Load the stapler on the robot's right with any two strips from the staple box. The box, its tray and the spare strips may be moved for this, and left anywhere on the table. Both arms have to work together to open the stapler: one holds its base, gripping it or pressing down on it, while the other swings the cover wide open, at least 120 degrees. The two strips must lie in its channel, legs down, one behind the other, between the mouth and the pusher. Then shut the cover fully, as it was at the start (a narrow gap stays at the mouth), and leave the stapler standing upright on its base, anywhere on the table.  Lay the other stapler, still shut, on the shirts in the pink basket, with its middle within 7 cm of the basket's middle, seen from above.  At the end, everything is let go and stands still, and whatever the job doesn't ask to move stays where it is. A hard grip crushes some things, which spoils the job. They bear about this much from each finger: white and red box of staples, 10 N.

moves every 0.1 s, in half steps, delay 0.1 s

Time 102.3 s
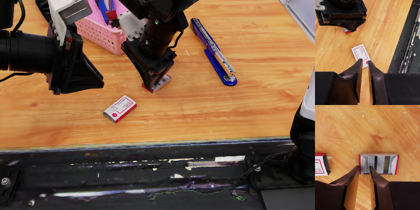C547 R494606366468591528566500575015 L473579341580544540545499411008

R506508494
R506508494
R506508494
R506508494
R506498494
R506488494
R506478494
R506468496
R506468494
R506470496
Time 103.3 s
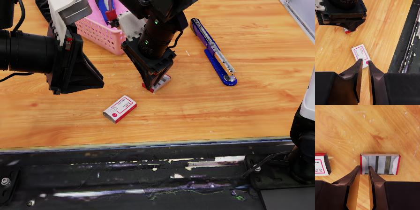C547 R494606366469591527566500575014 L473579341580544540545499411008

R502470498
R500470500
R498470502
R498470502
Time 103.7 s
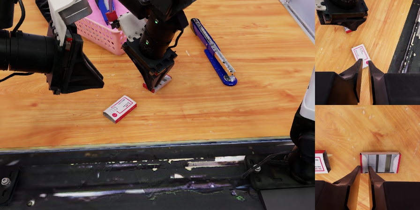C547 R495606365470592526566500575013 L473579341580544540545499411008

R498470502
R496476504
R498480502
R496484504
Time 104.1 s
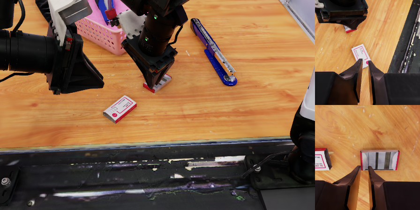C547 R495604365471593525566500575013 L473579341580544540545499411008

R496488504
R496494504
hold
hold
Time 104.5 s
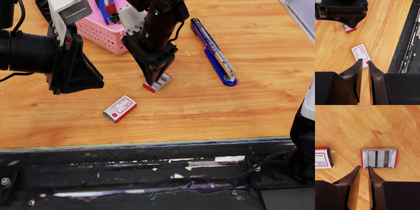C547 R495603365470592526566500575013 L473579341580544540545499411008

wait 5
R505502512500498502506
R513500519500498502506
R514500523502498500505
R516502525
R514500521
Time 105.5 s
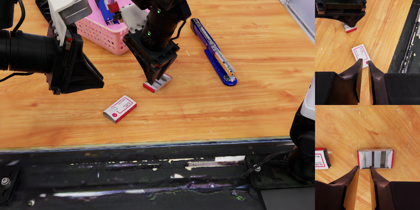C547 R496603367470592526567501574019 L473579341580544540545499411008

R512500521502494500500
R512500521500494500500
R511500519
R509500517
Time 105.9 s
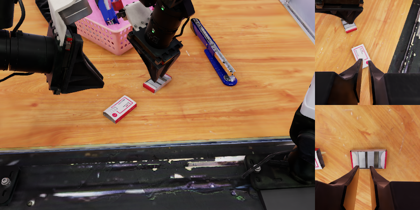C547 R498602370470592526567501574019 L473579341580544540545499411008

R507500515
R505500512
R503500510
R501502508
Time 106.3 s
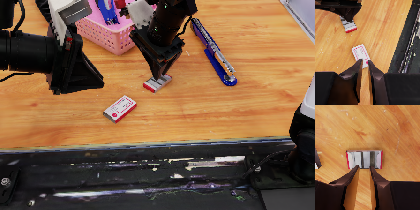C547 R499602371470592526567501575019 L473579341580544540545499411008

R502502506
R502502506
R502502504
R502504502
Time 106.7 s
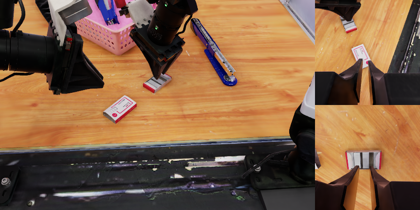C547 R499602372469591526566500575019 L473579341580544540545499411008

R502506500
R502506498
R502506498
R502506498
